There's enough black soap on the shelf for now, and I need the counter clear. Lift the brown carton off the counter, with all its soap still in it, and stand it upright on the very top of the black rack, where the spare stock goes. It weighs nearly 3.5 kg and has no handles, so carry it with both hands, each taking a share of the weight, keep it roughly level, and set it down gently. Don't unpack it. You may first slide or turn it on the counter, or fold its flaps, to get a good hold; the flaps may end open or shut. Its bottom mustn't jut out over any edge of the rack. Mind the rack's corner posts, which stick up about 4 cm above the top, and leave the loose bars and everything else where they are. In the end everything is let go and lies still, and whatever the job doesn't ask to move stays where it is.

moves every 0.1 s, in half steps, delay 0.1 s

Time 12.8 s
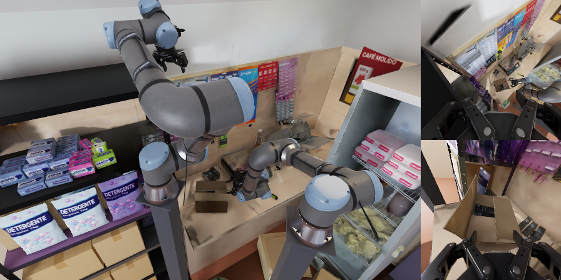C537 R527809512423562514500479598088 L458589498514589543596498472088

R517508541
R517510537
R516512534
R516512532
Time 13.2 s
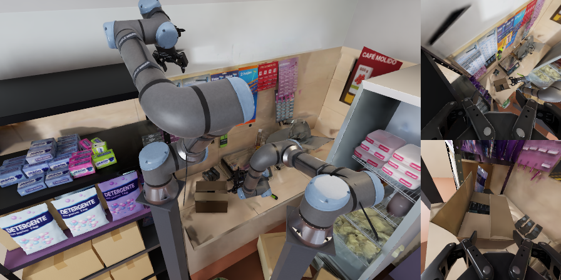C537 R529810517423562514500479598088 L458589498514589543596498472088

R516514530
R514512528
R513512526
R513510522
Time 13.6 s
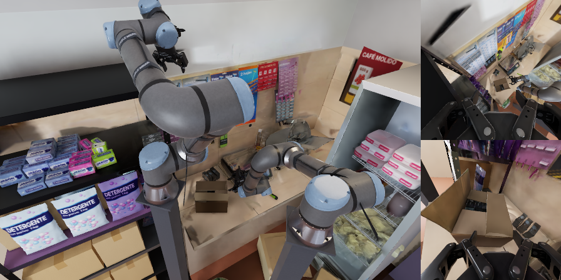C537 R530811520423562514500479598088 L458589498514589543596498472088

R512510520
R512508518
R510508515
R508508515
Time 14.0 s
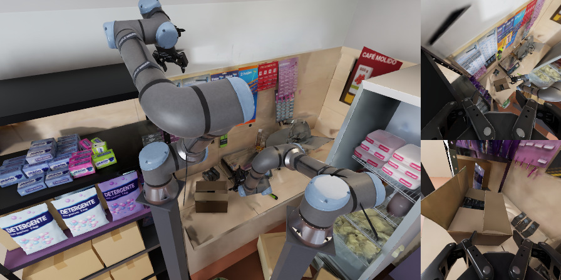C537 R532813523423562514500479598088 L458589498514589543596498472088

R508508513
R509508511
R509506511
R507506509
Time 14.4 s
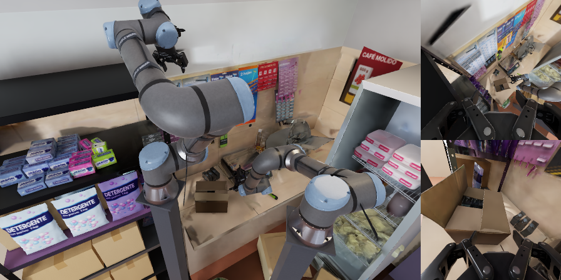C537 R532813524423562514500479598088 L458589498514589543596498472088

R507506509
R507506507
R507506507
R507506507
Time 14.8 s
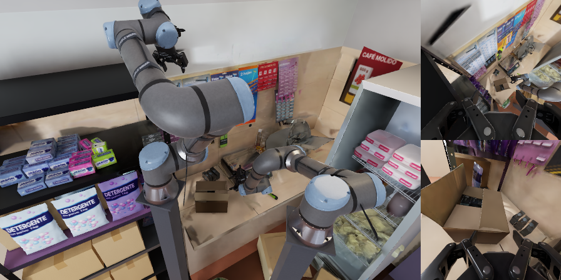C537 R533814525423562514500479598088 L458589498514589543596498472088

R507506507
R505504507
R505504507
R505504507
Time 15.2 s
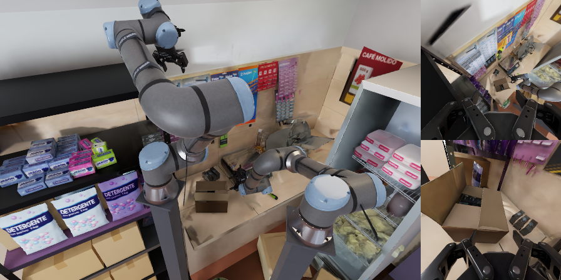C537 R533815526423562514500479598088 L458589498514589543596498472088

R505504507
R507506505
R505504505
R506504503
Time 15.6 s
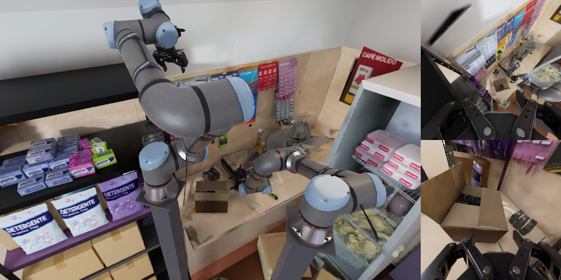C537 R534815527423562514500479598088 L458589498514589543596498472088

R504502503
R504502503
hold
hold
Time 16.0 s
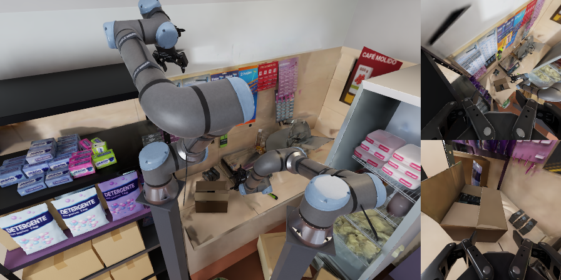C537 R534815527423562514500479598088 L458589498514589543596498472088

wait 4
R488496496501500496500
R476492495503500494500
R467486494503502492500
R458480494505502491500
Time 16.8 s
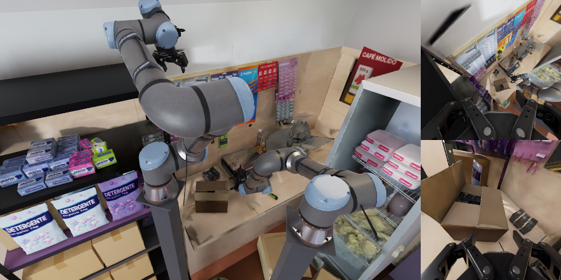C537 R533816526424564514500479598088 L458589498514589543596498472088

R466484496505502493500
R464484495505502493500
R462486495505502493500
R458486494505502491500
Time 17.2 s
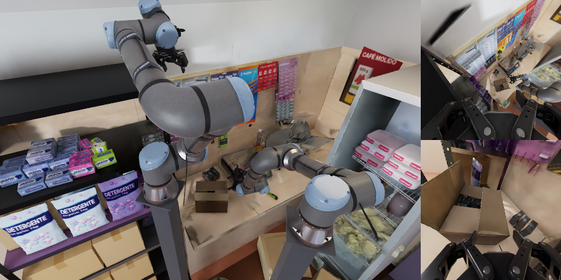C537 R530814526426566516500477597088 L458589498514589543596498472088

R456486494505502491500
R454486494507502491500
R452488494507502491500
R450488493507504491500
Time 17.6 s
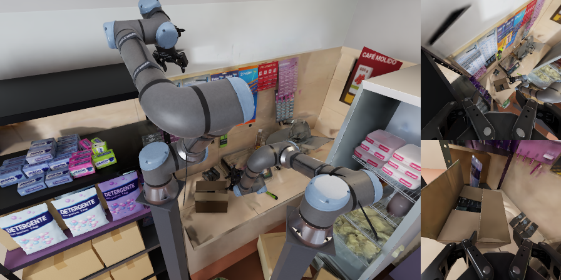C537 R524813525429568518500475597088 L458589498514589543596498472088

R452490494507504491500
R450490493505504491500
R450490495505502491500
R450490495506502489500
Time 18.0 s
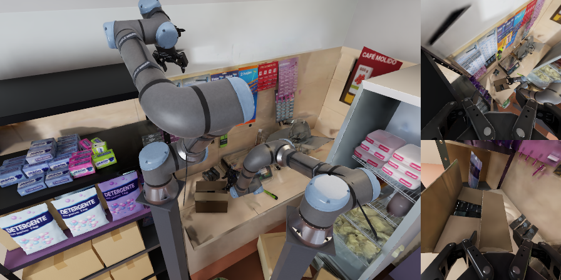C537 R519812523432571521501473596088 L458589498514589543596498472088

R450490495506502489500
R450492495508504489500
R450494495507504491500
R450494495507504491500
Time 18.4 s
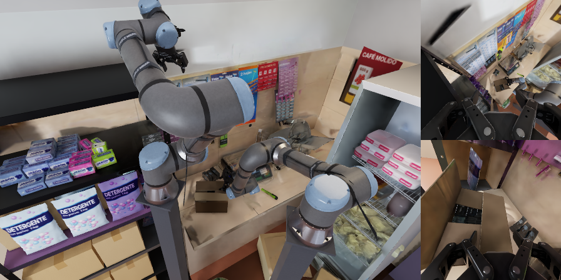C537 R513812523436573523500471596088 L458589498514589543596498472088

R450496497505504491500
R452502498505502491500
R452508500505502491500
R453512502505502493500
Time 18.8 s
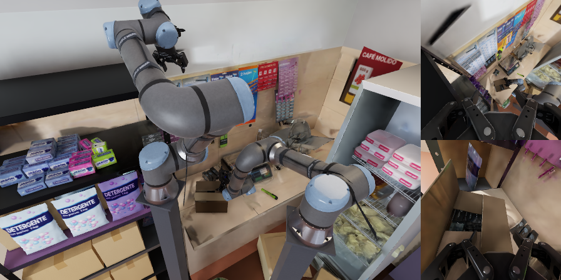C537 R507812522439575525501469595088 L458589498514589543596498472088

R453514504505502493500
R459524503505502495500
R463530503503502494500
R471532504
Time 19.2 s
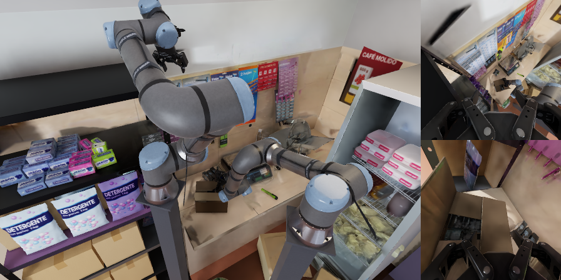C537 R502814523442576528500466594088 L458589498514589543596498472088

R475532505
R484526512
R490520517
R493510519
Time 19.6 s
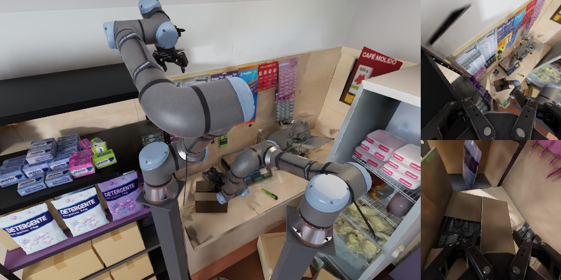C537 R500817523443577528500466594088 L458589498514589543596498472088

R497502522
R500488518
R500478516
R500468514
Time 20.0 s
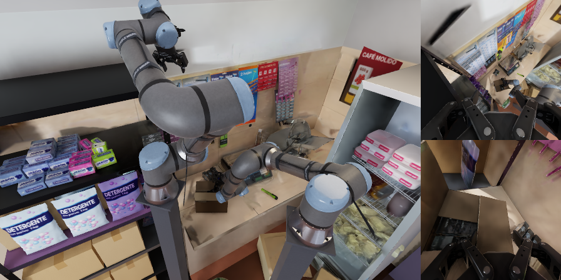C537 R499818525443577528500466594088 L458589498514589543596498472088

R498458516
R497452520
R499448524
R503448527
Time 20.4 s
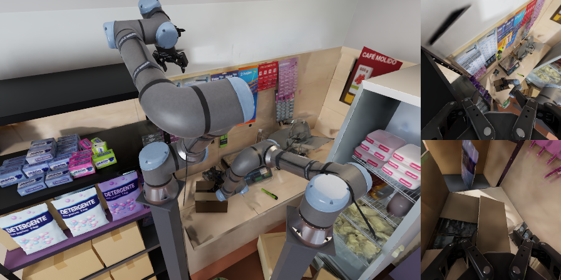C537 R499814526443577527500467594088 L458589498514589543596498472088

R506450529
R507458527
R514466528498500502500
R522472529494500503500
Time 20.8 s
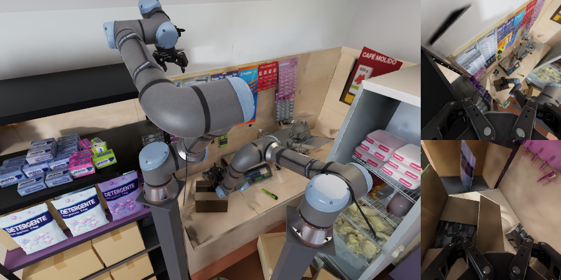C537 R500809529443577527500467594088 L458589498514589543596498472088

R527476528489500505500
R531480526487498506500
R535480529485498506500
R535484527483498508500
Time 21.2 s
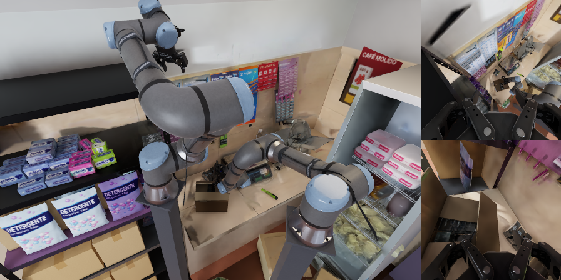C537 R503807532441577524500471596088 L458589498514589543596498472088

R537486525483498508500
R539488525481500508500
R537488523481500508500
R538490521481500508488
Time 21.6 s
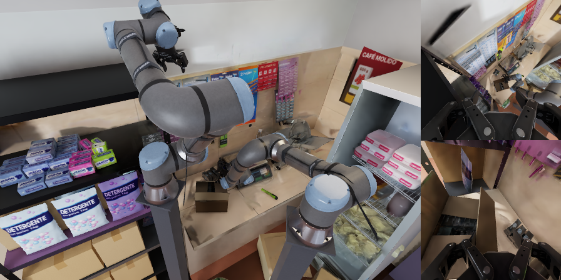C537 R508806534439577518501478597088 L458589498514589543596498472088

R538492519481500508488
R536494519481498508488
R532496514483498506490
R531500512485498506484
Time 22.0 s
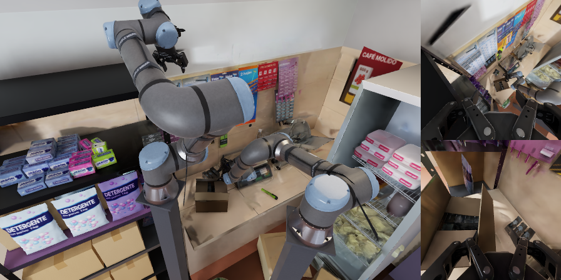C537 R513805537436576511501487599076 L458589498514589543596498472088

R527504508485500504486
R525504507487500504486
R523504507487500504486
R521504507489500505500
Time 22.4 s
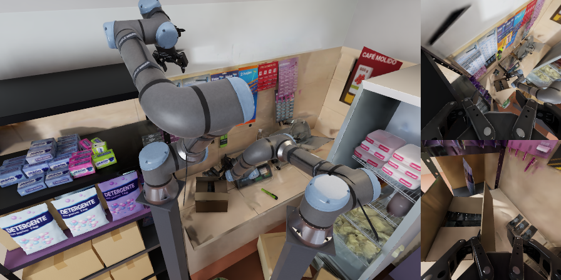C537 R515805538435576507501492600063 L458589498514589543596498472088

R519504507490500503500
R516504504494500503500
R514504504494500501488
R512504504494500501488
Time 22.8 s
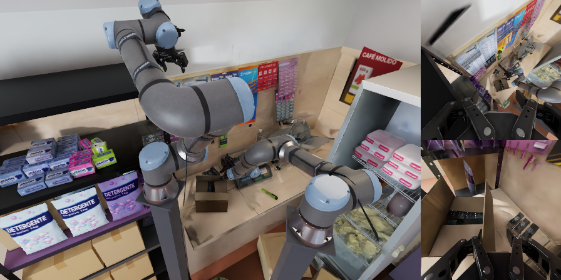C537 R518805539434575503501496600062 L458589498514589543596498472088

R512506504494500501488
R510506501
R510506501496500501500
R510504501496500501500
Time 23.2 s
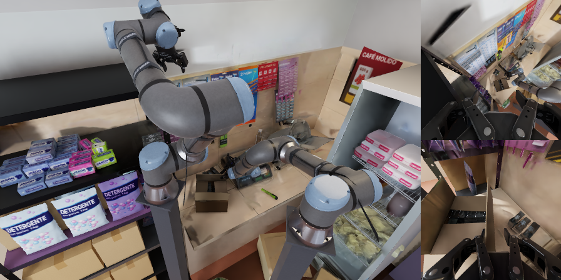C537 R519806539433575502501499600050 L458589498514589543596498472088

R508504501
R508504503496500501500
R508504503
R506504503
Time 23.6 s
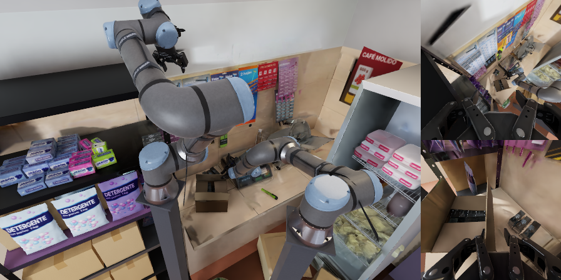C537 R520806539433574501501500600050 L458589498514589543596498472088

R506504501496500501494
R506504501496500501494
R506504501496500501494
R506504501
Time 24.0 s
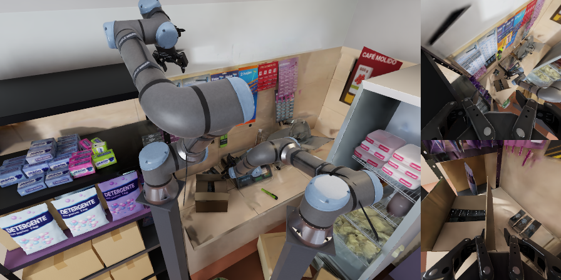C537 R521807539433574499501502600046 L458589498514589543596498472088

R506504501
R506506501498498502500
R506504501498498502460
R504504501498500502460
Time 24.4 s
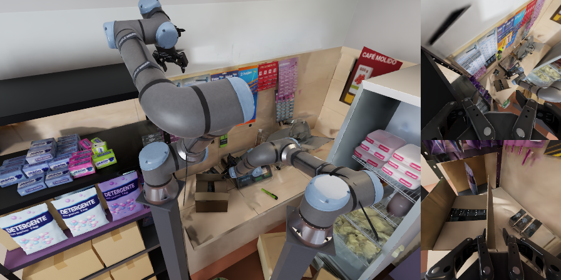C537 R522807539432573498501503600044 L458589498514589543596498472088

R502502500498500502460
hold
R500500500500500500470
R500500500500500500485
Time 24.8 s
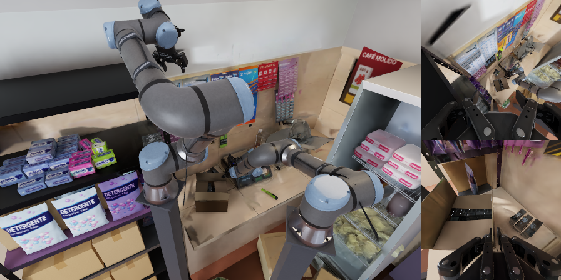C537 R522808540432573498501504600005 L458589498514589543596498472088

hold
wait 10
L499506506498502502500
L497522520495510509500
L498546542489520521500
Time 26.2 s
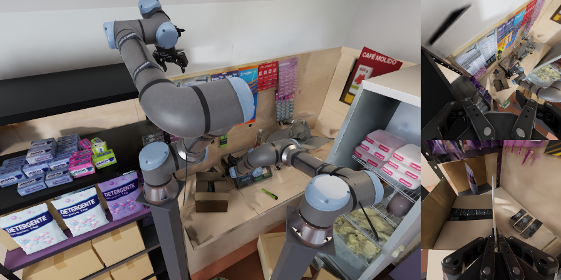C537 R522808540432573498501504600004 L458589498514589543596499471088

L507574571483534534500
L523604602477546549500
L548632627476556561500
L582652644478564572500
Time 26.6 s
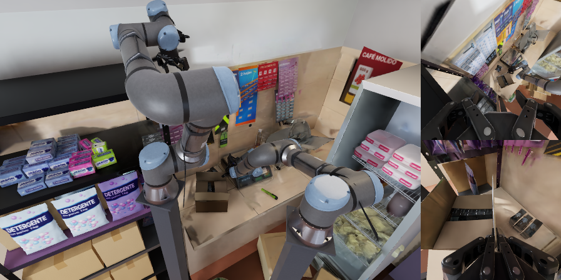C537 R522808540432573498501504600004 L459599507506594534590510457088

L619666649484570579500
L606630615490556561500
L631632604496556562500
L650630588500554561500
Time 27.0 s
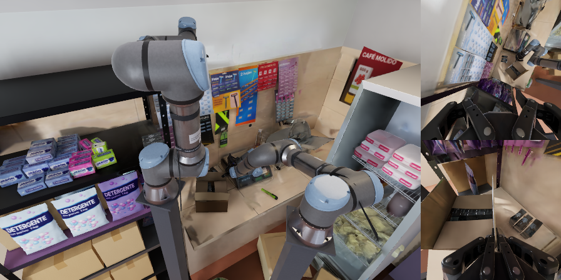C537 R522808540432573498501504600004 L471617523486595528569530434088

L664628574502552559500
L660618557505548555500
L632592538506538543500
L592562522504526529500
